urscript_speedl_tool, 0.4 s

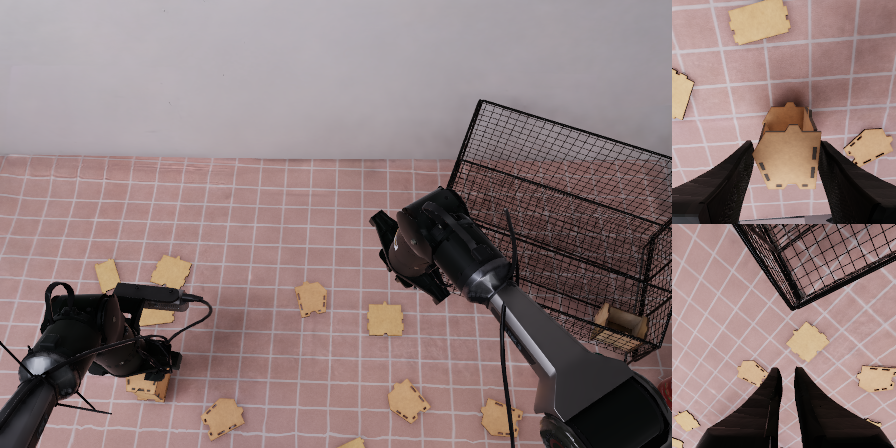R 96 786 344, -9 98 15, 61 17 -77, 11. L -274 857 221, 0 100 0, 99 0 -12, 51. Camera 939, 0 88 47, 100 -1 0

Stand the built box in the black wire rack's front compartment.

speedl(in_tool([-0.060, 0.006, -0.024, 0.14, -0.33, -0.71]), a=5) # right
rq_move(203) # right
speedl(in_tool([0.000, 0.100, -0.059, -0.05, 0.49, 0.38]), a=5) # left
rq_move(153) # left
